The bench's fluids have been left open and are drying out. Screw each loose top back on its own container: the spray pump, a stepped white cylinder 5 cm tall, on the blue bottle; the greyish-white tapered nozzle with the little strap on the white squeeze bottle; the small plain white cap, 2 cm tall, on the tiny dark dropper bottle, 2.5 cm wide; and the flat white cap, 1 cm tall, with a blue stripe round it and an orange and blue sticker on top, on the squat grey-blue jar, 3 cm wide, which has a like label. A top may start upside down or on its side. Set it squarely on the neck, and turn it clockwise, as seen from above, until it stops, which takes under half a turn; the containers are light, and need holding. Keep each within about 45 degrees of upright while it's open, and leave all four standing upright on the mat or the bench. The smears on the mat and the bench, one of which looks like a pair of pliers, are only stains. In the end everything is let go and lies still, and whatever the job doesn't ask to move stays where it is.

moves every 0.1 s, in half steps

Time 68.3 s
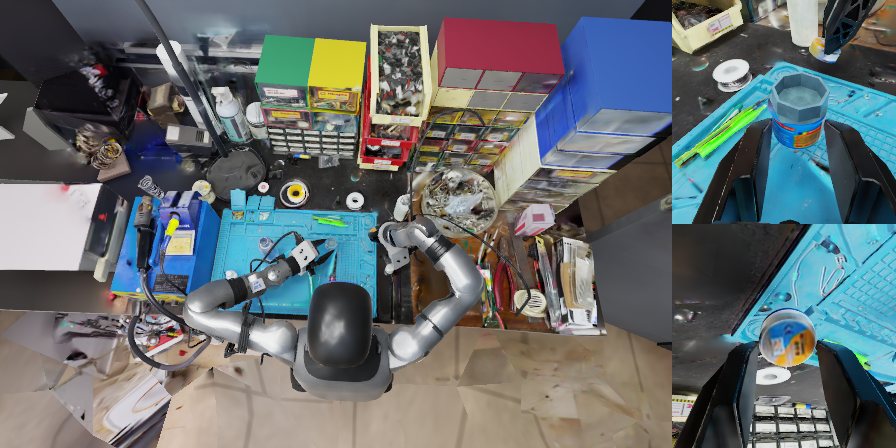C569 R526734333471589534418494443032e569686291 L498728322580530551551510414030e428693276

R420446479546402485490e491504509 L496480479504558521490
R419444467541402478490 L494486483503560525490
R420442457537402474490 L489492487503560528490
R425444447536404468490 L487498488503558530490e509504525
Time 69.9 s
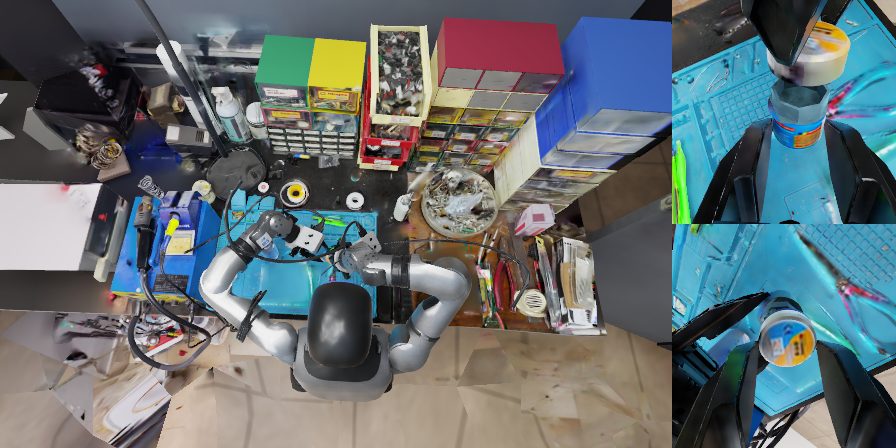C569 R498717310468591526548540422032e552661285 L495727314569566471455507411030e436691289

R499498508 L502492504
R499498508 L502494502
R501498506 L502496502
R500498504
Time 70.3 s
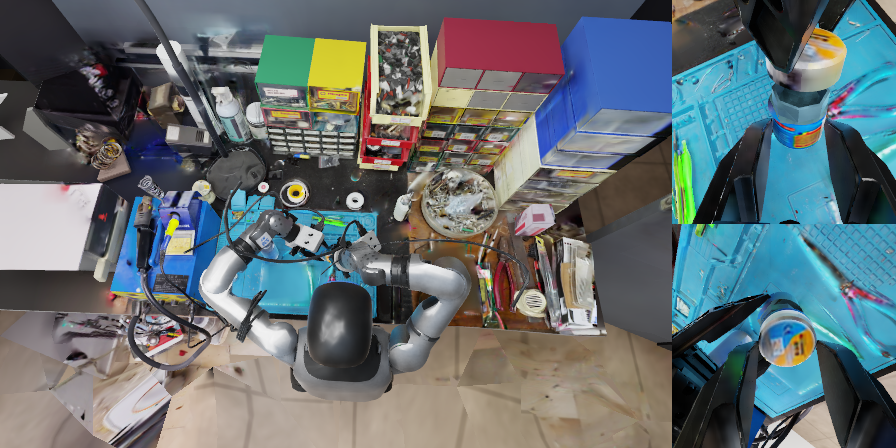C569 R498716311468591527548540422032e552661286 L495726314569566472456508411030e436691289

hold
hold
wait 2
R498502504502502500505
R493506505504502500500
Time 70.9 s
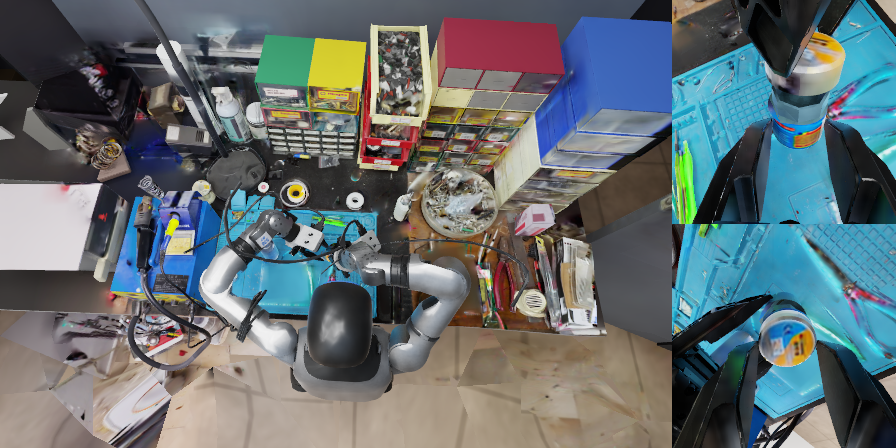C569 R497716312468590529548542423032e552661286 L495726314569566472456509411030e436691289

R493514507
R493520507e480492498
R493524507e478490498
R493524507
